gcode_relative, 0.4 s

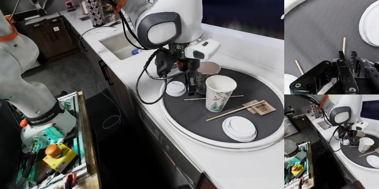R 541 -201 68, 12 -7 -99, 47 88 -1, 19. Camera 253 -518 447, 21 72 -67, 90 -41 -15

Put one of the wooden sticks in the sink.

G91 G1 X0.7 Y-1.2 Z-20.5
